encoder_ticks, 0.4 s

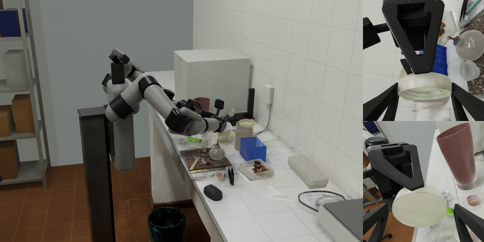R joints -40 64 -51 -112 73 9 -56, 405 -33 188, -3 99 -9, 90 -1 -44, 76. L joints -55 65 -76 -124 -13 -11 4, 396 -10 189, 43 -87 -25, -45 4 -89, 59. Camera -368 -1632 814, 35 87 -34, 93 -38 0
1592,2780,1469,772,2877,2154,1406,76,1417,2783,1188,640,1906,1923,2093,59

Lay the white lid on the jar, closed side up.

1590,2769,1466,769,2871,2159,1415,60,1417,2783,1188,641,1906,1923,2093,54
